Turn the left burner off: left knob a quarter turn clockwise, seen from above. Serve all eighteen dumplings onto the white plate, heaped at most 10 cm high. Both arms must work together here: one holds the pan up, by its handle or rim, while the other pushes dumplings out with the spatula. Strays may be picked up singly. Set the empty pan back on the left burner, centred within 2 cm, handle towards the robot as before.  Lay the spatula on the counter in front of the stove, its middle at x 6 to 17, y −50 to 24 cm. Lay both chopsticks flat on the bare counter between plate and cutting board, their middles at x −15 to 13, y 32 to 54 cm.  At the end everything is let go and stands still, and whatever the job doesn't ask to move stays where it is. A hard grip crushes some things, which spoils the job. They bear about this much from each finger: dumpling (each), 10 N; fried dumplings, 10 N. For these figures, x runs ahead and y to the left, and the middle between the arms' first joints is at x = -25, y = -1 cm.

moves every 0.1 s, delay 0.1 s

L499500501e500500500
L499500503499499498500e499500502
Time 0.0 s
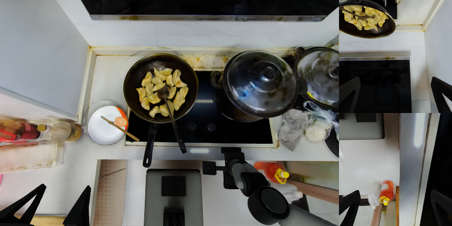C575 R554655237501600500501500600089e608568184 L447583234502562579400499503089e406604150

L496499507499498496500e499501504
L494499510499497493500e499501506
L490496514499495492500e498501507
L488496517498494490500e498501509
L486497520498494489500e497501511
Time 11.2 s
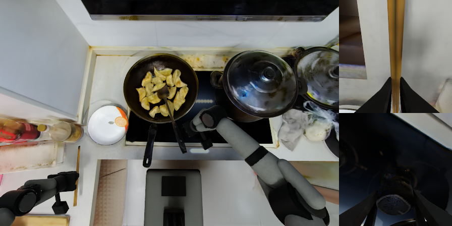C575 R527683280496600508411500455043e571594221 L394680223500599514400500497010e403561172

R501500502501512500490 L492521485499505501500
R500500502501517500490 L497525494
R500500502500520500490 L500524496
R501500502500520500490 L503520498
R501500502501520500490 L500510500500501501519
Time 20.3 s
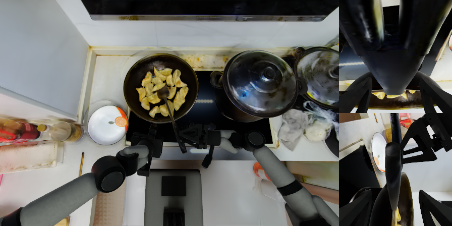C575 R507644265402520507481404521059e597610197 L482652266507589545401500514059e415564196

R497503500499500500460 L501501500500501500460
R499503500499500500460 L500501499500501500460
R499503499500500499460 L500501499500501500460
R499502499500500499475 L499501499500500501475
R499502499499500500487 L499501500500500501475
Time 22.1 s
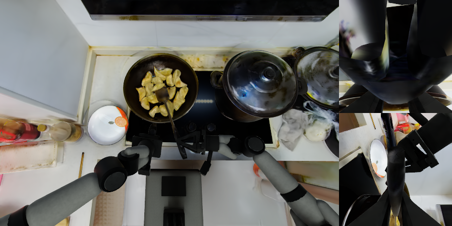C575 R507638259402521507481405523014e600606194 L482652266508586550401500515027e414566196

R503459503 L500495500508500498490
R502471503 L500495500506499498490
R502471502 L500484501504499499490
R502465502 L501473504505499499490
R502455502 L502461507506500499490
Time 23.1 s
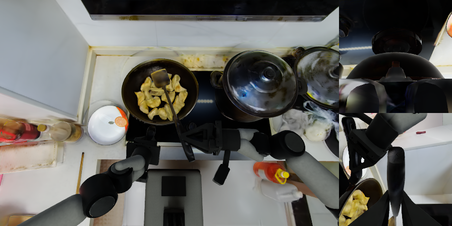C575 R507601260402521507481404521014e607584194 L482636263509581557401501515026e412558187

R501499501 L502485510505500499490
R501499501 L501485511505499500490
R501499501 L501485511505499500490
R501499501 L502485510505500499490
R501499501 L502485510504500499490
L501486510504500500490
L501488509504500500490
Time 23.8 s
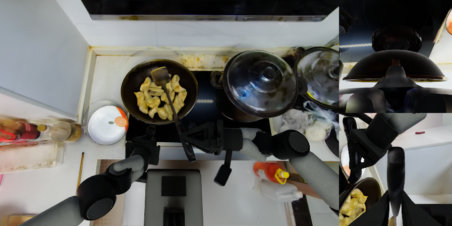C575 R507602260402521507481404521014e607583193 L482634264509580559401501515026e412557186

L501494505
L500509494
L500508494
L499508494
L499508495
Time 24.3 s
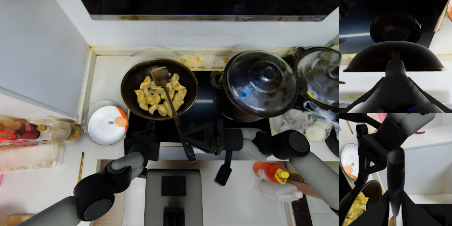C575 R508602260402521507481404521014e607583193 L482631267509578562401500514026e412556186

L500507495
L500507495
L499506495
L499505496
L500503497
L501502498
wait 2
L500503499501500500490
L500506498503500500490
L501511497505500500490
L500513498506500499490
L500514499507500499490
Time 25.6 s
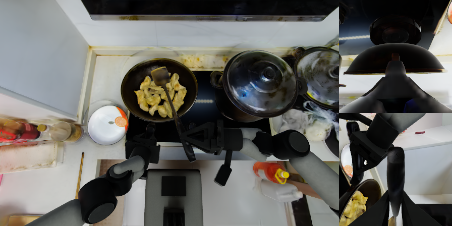C575 R508602260402521507481404522014e607583193 L482636265509575565401499515026e412558186

L501513499507500499490
L500513500508500500490e502504504
L500512501508500500490e503504505
L503507504509500499490
L503507505508500499490
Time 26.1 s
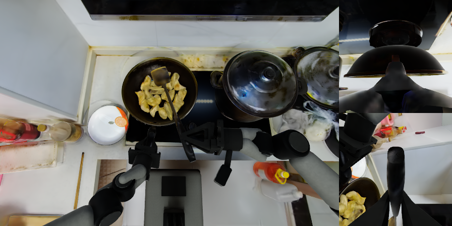C575 R508602260402521507481404522014e607583193 L482645262510568573401499515026e411562187

L502506505507500499490
L501506503505500500490
L501505502504499500490
L500504502504499500490
L499503502503499500521
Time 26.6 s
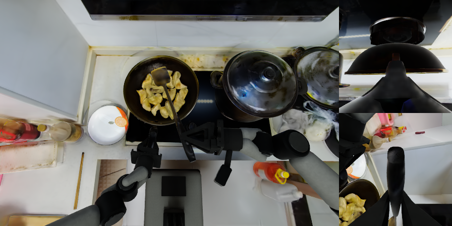C575 R508602260402521507481404522014e607583193 L483647263512562578401499516026e412565189

L499500503501499500521
L499500502500499500519e503497503
hold
L499499502
L498500502
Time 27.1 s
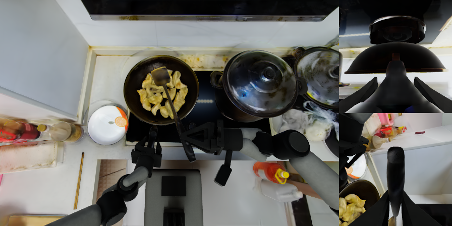C575 R508602260402521507481404522014e607583193 L483647264512561578401499516045e412566189

hold
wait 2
L500499500499500500500
L500499500498500501500
L500499498490500502500
L500500496483501503500
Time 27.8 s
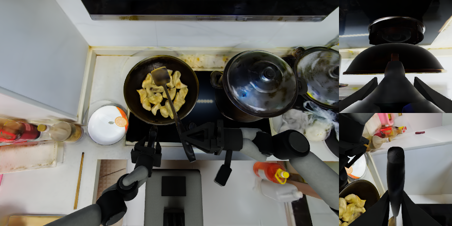C575 R508602260402521507481404522014e607583193 L482649263509566574401498514045e413564190

L501496498481501503500
L503498497481501502500
L502501498481501502500
L502503499481501503500
L503503504483501503500
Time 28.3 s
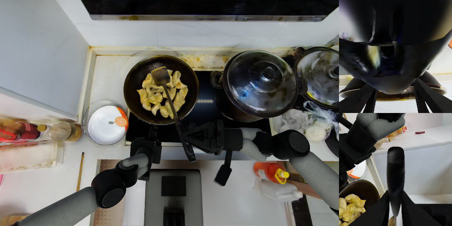C575 R508602260402521507481404522014e607583193 L482649263506588548401499515045e415561194

L505503507486501502500
L503502505492501501500
L503502503495501501500
L502502502497500501500
L503501504497500500500
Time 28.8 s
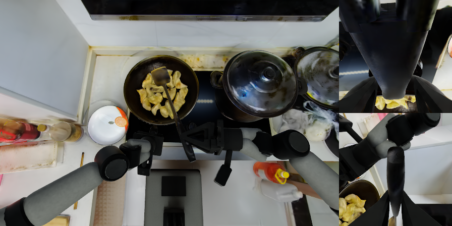C575 R508602260402521507481404522014e607583193 L483650266504593536401498515045e419562200

L502502503
L502502503497501500500
L503503501497501500500
L503502500
L502502498
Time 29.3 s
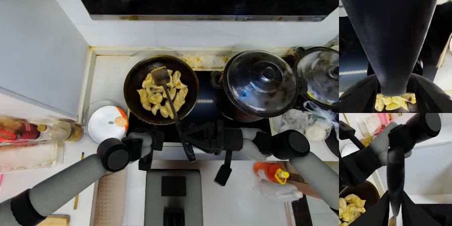C575 R508602260402521507481404522014e607583193 L483650269503594534401498514045e421563203

L501502497
L501501497
L501500497
L501500497
L501500498
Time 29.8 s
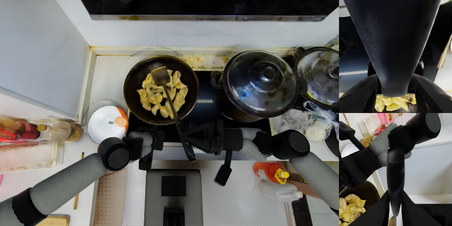C575 R508602260402521507481404522014e607583193 L483650269503594533401498515045e421563203

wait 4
L499501500
L499502500
L500503500499500500460
L500503500500500500460
L500502500500500500469
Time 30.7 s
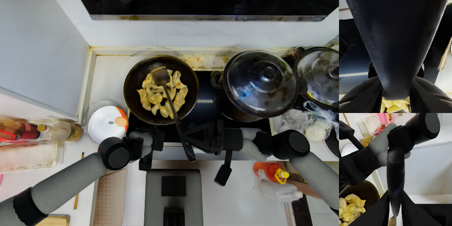C575 R508602260402521507481404522014e607583193 L483651268504595532401499515031e421563203

L500501500500500500470
L500501500500500500470
L500501500500500500470
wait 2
L500496501
L500491501
L500487500
L500484500
L499476502
L499468504500501501490
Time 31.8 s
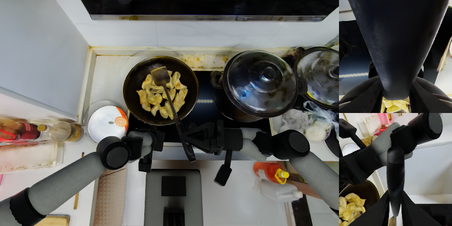C575 R508602260402521507481404522014e607583193 L483649267503596529401499514031e421561203

L500461507
L501458509502500500490
L501461508502500501490
L499464507501500501490
L501467511503500500490
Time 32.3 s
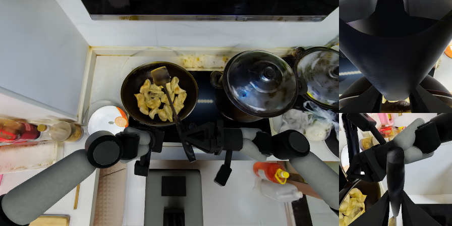C575 R508602260402521507481404522014e607583193 L483637264502597522401499516031e422556201

L503468514506500499490
L503472517507499500490
L502474518508499500490
L502475518508499499490
L502476518508499499490
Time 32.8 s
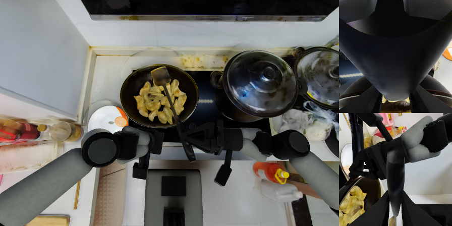C575 R508602260402521507481404522014e607583193 L483635263502598520401499516031e422554200

L501477519508499500490
L501477519508499500490
L501480516507499500490
L500489509504499500490
L499498502
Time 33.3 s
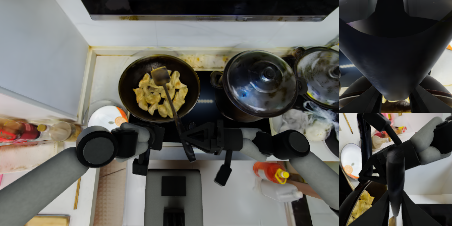C575 R508602260402521507481404522014e607583193 L483629268502596527401498515031e422552200

L499502499
hold
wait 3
R495491500497500500490 L497497494499499499490
R489482500494500501490 L493494489498498499490
R483472501491499501490 L487490483497496498490
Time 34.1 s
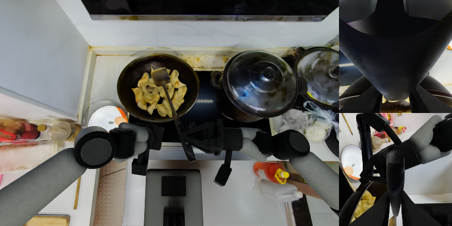C575 R507600261403521507481405527014e606582194 L482629266503597525401499514031e421551198

R479466501490499502490 L486486482497496498490
R479467501491499502490 L485485483497496499490
R479469503490499502490 L485485483497496499490
R477469503489499502490 L485486480496496498490
R479471503490499502490 L486487480496497498490
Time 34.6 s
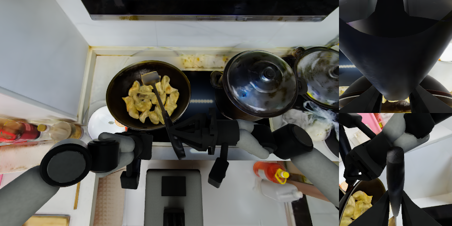C575 R497585262402519503485412545014e603577198 L475623257504598520400503506031e418547188

R480471505490499502490 L486487480496497499490
R478471507488499502490 L485486480496496498490
R480474505491499501490 L486487482497497498490
R478475506490499501490 L485488482496496498490
R476475511487499501490 L485488479495495498490
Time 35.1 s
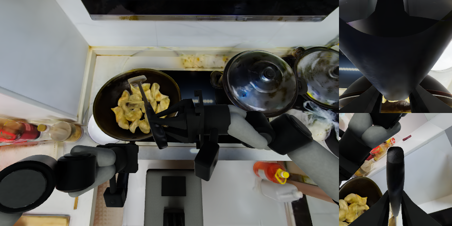C575 R488572266401516500487422562014e598574205 L467618249505599515400505499031e415543178

R481481508491499501490 L490491483496497498490
R478483508491498501490 L490494484496496498490
R476484515487499501490 L491493482494495496490
R471487520485499501490 L489495480493494496490
R469491518486497500490 L490499481492494496490
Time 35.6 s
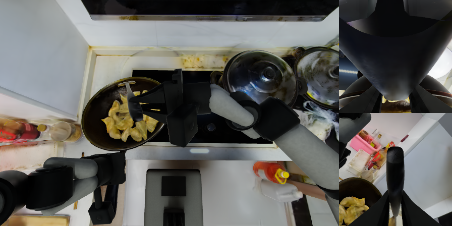C575 R478567274401515496487439578014e588574213 L462614241508599507401508490031e414541170

R469497520486497499490 L491500484493493496490
R470500521486498499490 L492500485493493495490
R479497512492498500490 L496500490495497496490
R479499511492498500490 L496501491495497496490
R476503517489498500490 L496501489494496496490
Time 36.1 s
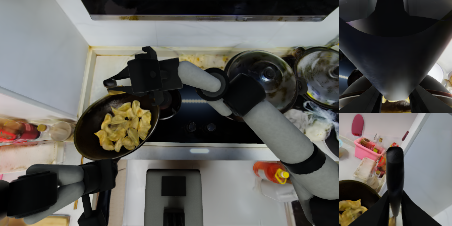C575 R467570284402516490484458589014e574576222 L458615237510599500403510479031e413541166

R481503513491499500490 L497502489494496496490
R478505508492498500490 L495505489494496496490
R476508513490498499490 L495505490494496495490
R481507510493498499490 L498504491495497496490
R481506505495498499490 L498506491495498497490
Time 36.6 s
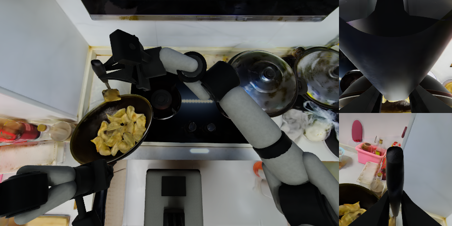C575 R459576293402517487483475595014e562577226 L454616234513599494405511470031e413542164

R482506507495499499490 L500505491495498496490
R482510508494499499490 L500505491495498495490
R488504502497498500490 L500504492496499496490
R490502501498499500490 L500504493497499497490
R491504503497499499490 L502503493497499496490
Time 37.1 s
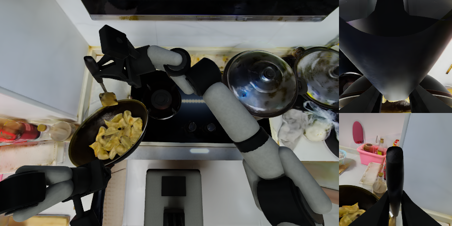C575 R453580296403517485482482597014e552577228 L452618232515599492407511466031e413542164

R490506504497499499490 L502503492497499496490
R491503502498499500490 L503503493497500496490
R491500500 L503503494497500496490
R493499500499499500490 L504502494497500496490
R494500500 L505501494497500496490
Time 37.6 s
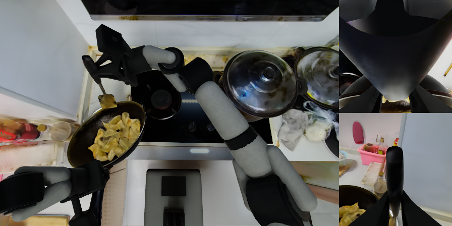C575 R450583298403517483481487597014e547577229 L451619232516598490407511464031e412543164

R494500500499499500490 L505501493497500496490
R494500500 L503502494497500496490
R494499500499499500490 L502503494497500497490
R495496499 L503502494498501497490
R496495498 L505501494498501497490
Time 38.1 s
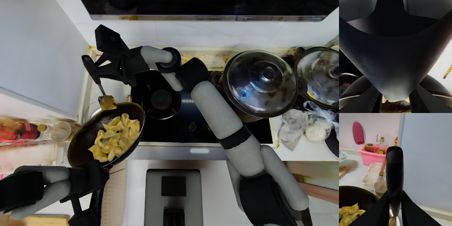C575 R449585299403517483481490598014e544576229 L450620231516598489408511462031e412543164

R497496498 L505500494498501497490
R497496498 L505500494498501497490
R498496498 L504501495499501497490
R498497498 L503501497
R499497499
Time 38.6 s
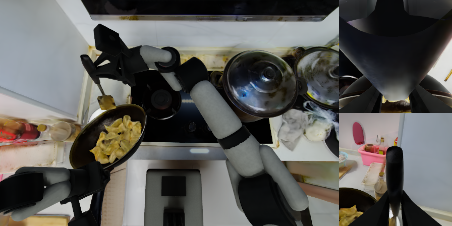C575 R449584299403517483481489598014e544576229 L451620230519597488408513462031e412543163

hold
hold
hold
hold
hold
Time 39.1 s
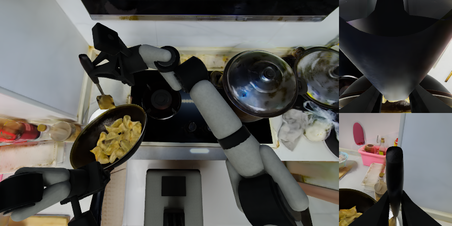C575 R449584299403517483481489597014e544576229 L451620230519597488408513462031e412543163

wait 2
R499499498496501499490
R498496496493502499490
R496491493489504499490 L500501500500501499490
R497492492484505498490 L500502499
R499497491482505497490 L501503499
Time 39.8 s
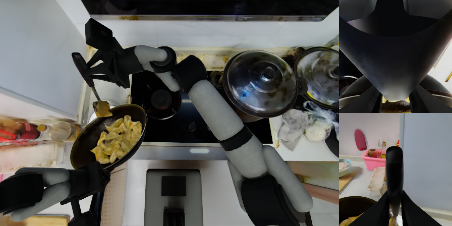C575 R446581295403516483484506599014e546575229 L452620230520597488408515464031e412543163

R499499491483505497490 L499503499500500499490
R499503490483506497490 L499503499
R500505489483506498490 L499503498500501498490
R501511489482505498490 L500504499
R502520491481505497490 L500503499
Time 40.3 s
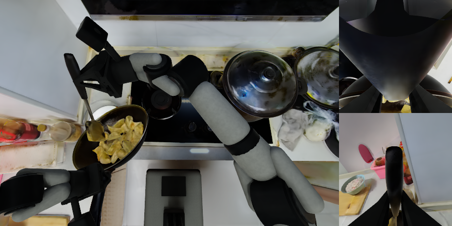C575 R445580289402515487492536593014e549577228 L452621229522597488408517465031e412543163

R502531497481505497490
R499538501482505498490
R499530503488504498490
R497522497492502499490
R496517494493501500490
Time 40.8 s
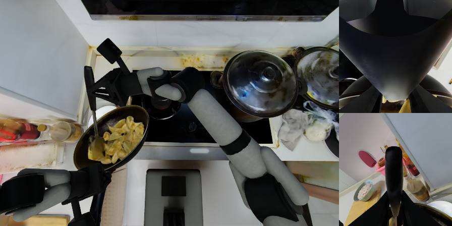C575 R445594289402516491501557582014e551583228 L452622229522597488408516465031e412543163

R497512487501498503490
R499508483508495506490
R501504481514493506490
R504504484515493506490
R501504481515492505490
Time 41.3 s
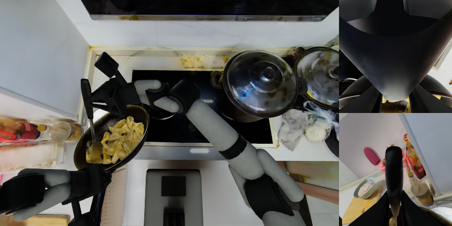C575 R443595281402509483489544589014e554589227 L452622229522597488408516465031e412543163

R497504480515492504490
R496507482515493503490
R496509485515494502490
R500514488514496503490
R504516491512497504490
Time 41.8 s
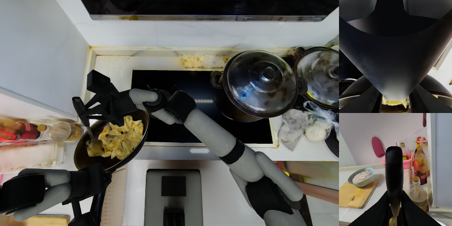C575 R441595273404508474475516596014e557593226 L452622229522597488408516465031e412543163

R514521494511500507490
R520523494511501509490
R527528494510501511490 L501500500
R529529495510501513490 L501500499
R529531493510500513490 L502500497
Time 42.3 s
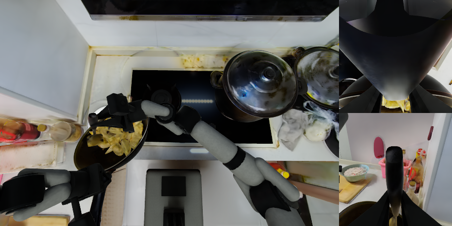C575 R449601269404495473473490596014e563603221 L451622229522597488408516465031e412543163

R528530491511499512490 L503500496
R523527491513497510490 L504498495
R520524495513498510490 L506497495
R511519498513498507490 L506497494
R503515499512498505490 L506498494
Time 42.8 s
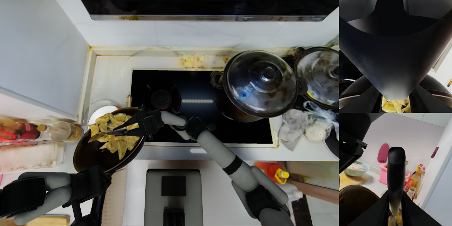C575 R460611263408483464472462588014e564614216 L451623227521597488408516463031e412543161

R495506503510498502490 L507497494
R491499508508499500490 L508496495
R490488509505499499490 L507497496
R492479510 L507497497
R495470510500502497490 L507497497
